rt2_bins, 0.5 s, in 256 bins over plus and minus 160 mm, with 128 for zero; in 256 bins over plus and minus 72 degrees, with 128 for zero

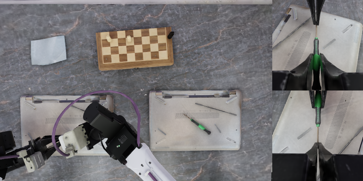R 294 177 74, -28 78 -56, 94 34 0, 3. L 266 256 73, 33 -90 -27, -94 -34 0, 12. Camera 457 5 739, -3 0 -100, 0 -100 0

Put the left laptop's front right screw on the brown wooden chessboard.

0 237 80 143 125 127 63 253 139 143 117 133 129 127 255
